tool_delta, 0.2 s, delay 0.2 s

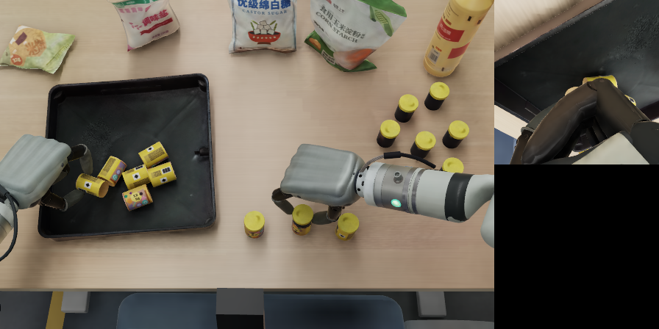R 60 806 262, -21 90 -38, -93 -7 35, 29, tips -19 95 120, -35 120 144, -32 75 86, -48 77 74, -62 75 62. L -280 805 316, 48 88 8, 32 -26 91, 27, tips 2 94 119, 20 121 143, 21 76 82, 37 80 72, 54 79 61. Camera 867, -3 92 39, 100 3 0

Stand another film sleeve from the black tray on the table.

R495499513500500500522t498496505i500506501 L455521499510498522498r500500500
